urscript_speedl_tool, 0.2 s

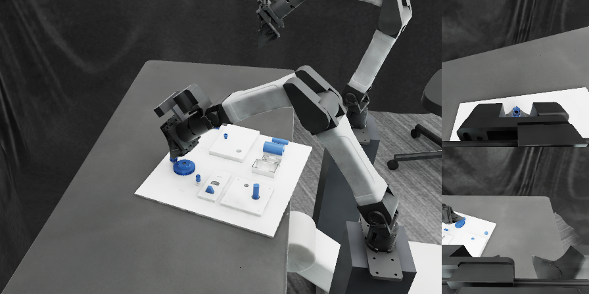R 130 600 1353, -74 67 5, 10 4 99, 74. L -128 787 1000, -65 67 37, 48 -2 87, 13. Camera 829, 0 61 80, 100 0 0

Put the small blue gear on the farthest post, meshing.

speedl(in_tool([0.000, 0.000, 0.000, 0.00, 0.00, 0.00]), a=5) # right
rq_move(0) # right
speedl(in_tool([0.002, -0.002, 0.006, 0.01, -0.21, 0.00]), a=5) # left
rq_move(255) # left
